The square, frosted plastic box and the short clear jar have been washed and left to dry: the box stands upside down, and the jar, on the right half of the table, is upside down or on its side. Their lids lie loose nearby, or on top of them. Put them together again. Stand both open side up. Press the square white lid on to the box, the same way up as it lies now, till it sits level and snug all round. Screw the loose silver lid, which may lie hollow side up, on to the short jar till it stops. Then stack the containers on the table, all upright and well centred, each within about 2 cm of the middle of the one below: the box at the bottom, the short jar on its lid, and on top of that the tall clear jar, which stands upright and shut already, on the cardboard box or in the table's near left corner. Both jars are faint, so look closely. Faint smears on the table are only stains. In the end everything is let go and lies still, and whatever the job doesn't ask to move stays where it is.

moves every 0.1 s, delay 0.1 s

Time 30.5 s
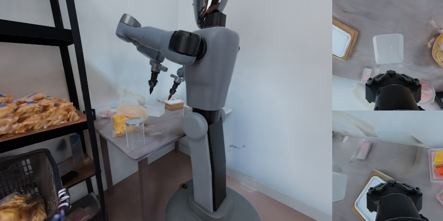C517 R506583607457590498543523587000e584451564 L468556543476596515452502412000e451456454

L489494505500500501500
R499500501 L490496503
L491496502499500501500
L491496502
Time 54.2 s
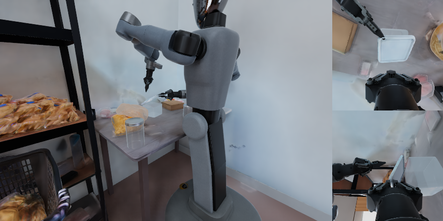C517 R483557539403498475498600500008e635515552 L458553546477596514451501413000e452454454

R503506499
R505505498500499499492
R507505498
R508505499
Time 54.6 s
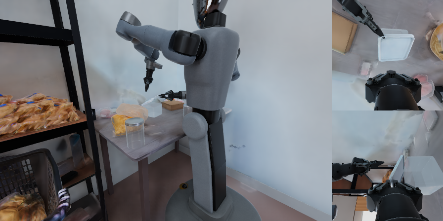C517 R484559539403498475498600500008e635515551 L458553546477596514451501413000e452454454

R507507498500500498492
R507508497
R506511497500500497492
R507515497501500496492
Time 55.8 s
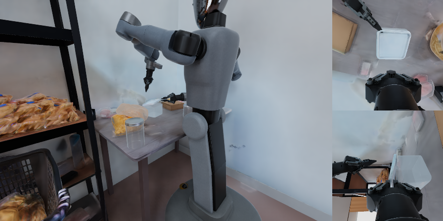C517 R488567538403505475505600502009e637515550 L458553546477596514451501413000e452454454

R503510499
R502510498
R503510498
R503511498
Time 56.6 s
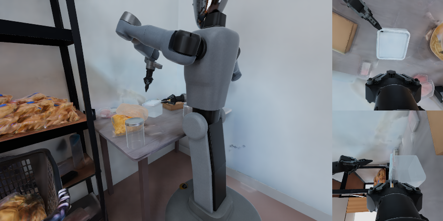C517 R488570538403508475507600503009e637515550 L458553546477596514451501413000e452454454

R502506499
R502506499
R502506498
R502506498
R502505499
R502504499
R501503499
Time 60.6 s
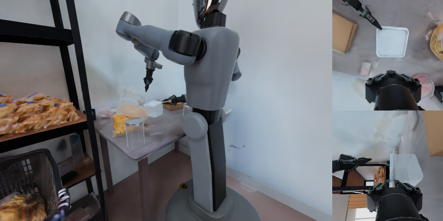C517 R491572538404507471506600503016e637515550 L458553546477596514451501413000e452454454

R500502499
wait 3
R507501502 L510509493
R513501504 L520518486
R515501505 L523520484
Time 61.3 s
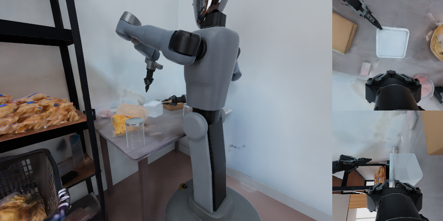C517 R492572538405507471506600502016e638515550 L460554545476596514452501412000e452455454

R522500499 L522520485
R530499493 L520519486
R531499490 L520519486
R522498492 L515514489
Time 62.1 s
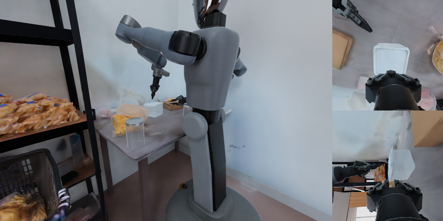C517 R506572536405507471507600502016e645506549 L472567537477596514451501413000e451458455

L504510497
L504508498
L504507498e497511500
L504507498e496511499
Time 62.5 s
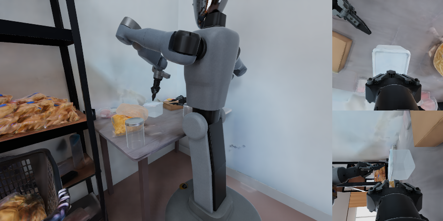C517 R506572536405507471507600502016e645506549 L473570536476596514451501413000e451460455

L504507497
L503505498
L502505498
L502504499
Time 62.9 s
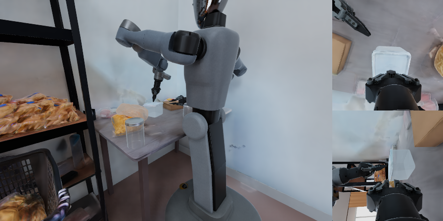C517 R506572536405507471507600502016e645506549 L474571536477596514451501413000e450462455

L501502499
L501501499
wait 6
L500502500
L500503500
L500504500
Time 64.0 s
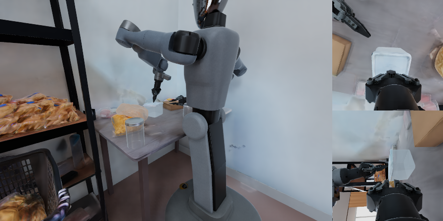C517 R506572536405507471507600502016e645506549 L475572536477596514451501413000e450463455

L499504500
L499504500
L499504500
L500504501e498509500
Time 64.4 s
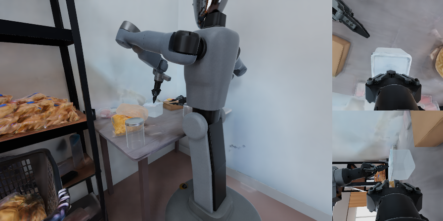C517 R506572536405507471507600502016e645506549 L475574535477596514451501413000e450464456

L500505500e497510500
L501506499
L500507498
L500508498
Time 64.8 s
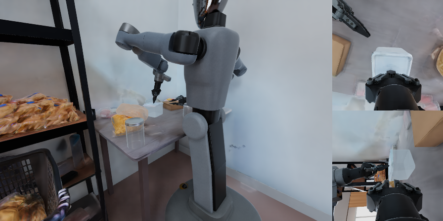C517 R506572536405507471507600502016e645506549 L474574536477596514451501413000e449466455

L500508498
L500509498
L500510497
L500511497
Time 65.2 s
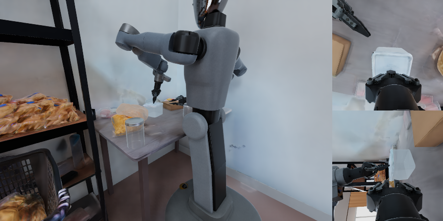C517 R506572536405507471507600502016e645506549 L474575536477596515451502413000e449466456

L501511497
L500500500500500500500
L500500500
hold
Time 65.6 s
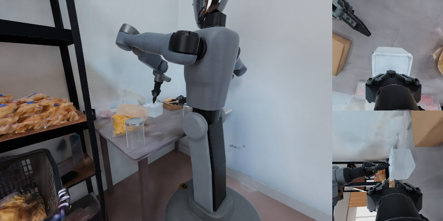C517 R506572536405507471507600502016e645505549 L474575537476596515451502413000e449466456

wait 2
R506498503505498500540 L500490499
R512495505510495501540 L500479499
R517492510514493501540 L502467499502503499500
R519491512515492501523 L506463498504505498500
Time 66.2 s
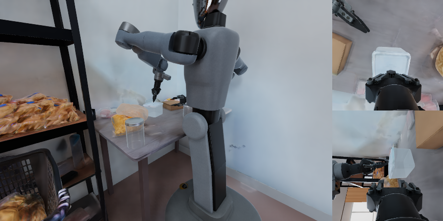C517 R510571536406510467506599512051e646503549 L475570536477596515451502413000e449464454

R513494510510495500512 L505476497502504499500
R513494509511495501500 L509486494504507498500
R518492508515492501500 L513491490506510496500
R522489514517492501500 L514489488507511496500
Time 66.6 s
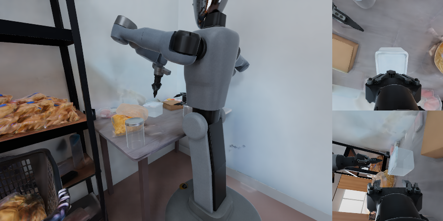C517 R517569539410515459503595530069e649496549 L477562535482596522444509417000e446460447

R522489514517492501500 L517489488507512496500
R522490513517491501500 L517490487507512495500
R521489513517491502500 L516490487507512495500
R521489514518492502500 L516490488507512495540
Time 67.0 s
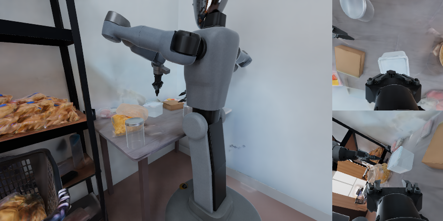C517 R527565543416525452496585552069e652487547 L483558530493594534433521429000e440460434

R521491513518492501500 L516489488507512495540
R520491509517491501500 L515490488507512496540
R519491506517491502500 L515490488508512496540
R518494501517491502534 L516490488508512495540
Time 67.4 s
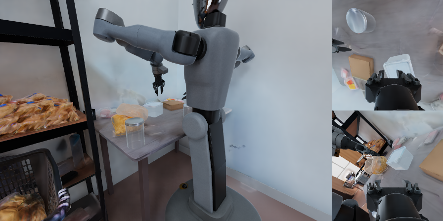C517 R536563547422536449486570571069e654479545 L489554526506589544424533444045e437461421

R517497497517491501534 L516491487507511495540
R515500491516491501524 L516492487506511495538
R514502488517491501507 L516492487506512495525
R513504484517490501500 L515492487507511495513
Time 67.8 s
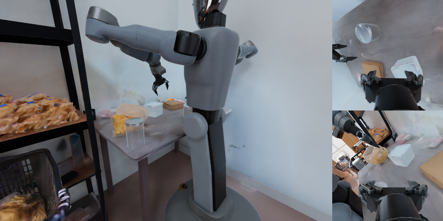C517 R544563545428549450474547584102e657469541 L495550521522582552418545463101e435465407

R513505482516490501500e500473493 L515492487507511495500
R513505481516491501500e498471493 L516492487507511495500
R514507480516491501500 L515491488507511496500
R512505481514491501500 L514492488506511496500
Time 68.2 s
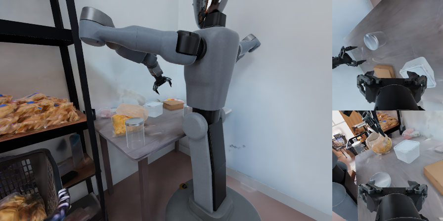C517 R549565540433559454463527589102e657460538 L501547517534575556417553480103e435469397

R510505484512493501500 L512493490505509496500
R508503488510495501500 L508495492504506497500
R505502491505497500500 L505497495502504498500
R503501493504497500500 L504498496502503499500e501496497
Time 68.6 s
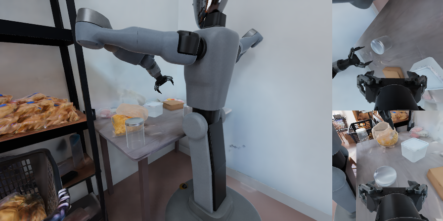C517 R554567534437565458454512588102e657453535 L505544513545569556419558494103e435471390

R504502495505497500500 L504497497502503499500e501495497
R504502494505497500500 L503497497502503499500
R503502495504498501500 L503497497502503499500
R502501496503498501500 L502499497501503499500
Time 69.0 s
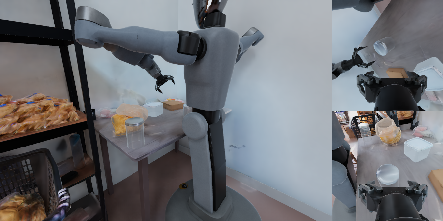C517 R555568532439568460450506586102e657451534 L507543512548567557419559498103e436471389

R503502496503498500500 L502499497501503499500
R503501497504499500500 L502499498502502499500
R503501496503499500500 L501499498501502499500e501493499
R501500497 L501499499e501491501
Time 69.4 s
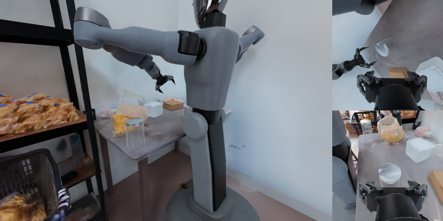C517 R556569531439570462448502585102e657449533 L508543511552565556421561503103e436472388

L498499501
L498499501
hold
hold
hold
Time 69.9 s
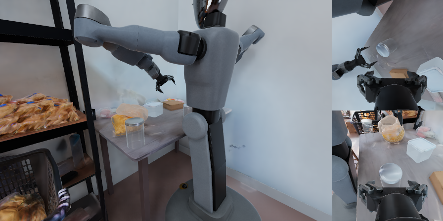C517 R557569530440570462447501585102e657449533 L508542511552565556421561503103e436470388

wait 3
R489504493
R481507488
R478505483
R486503489
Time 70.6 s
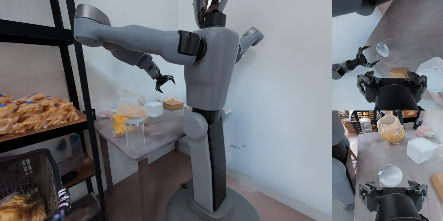C517 R552570528440570462448501586102e657452534 L508542511552565556421561503103e436470388

R489505492
R491508494
R491508493
R493506495
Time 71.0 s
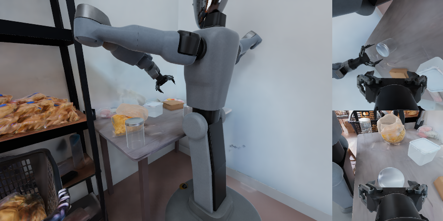C517 R548573525440570462448501585102e657457537 L508542511552565556421561503103e436470388

R494504496
R495504497
R496504497
R498502497
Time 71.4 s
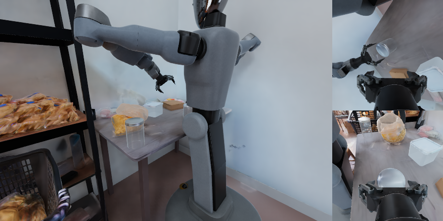C517 R546575524440570462448501585102e657460539 L508542511552565556421561503103e436470388

R498502498
R497503498
R496504497
R497502498500500500472
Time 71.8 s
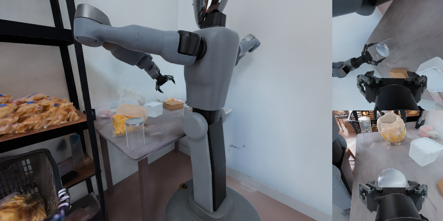C517 R545576523440570462448501585102e657461539 L508542511552565556421561503103e436470388

R499501499500500500472
R499500500500500500480
R500500500500499500482
R500500499500499501482
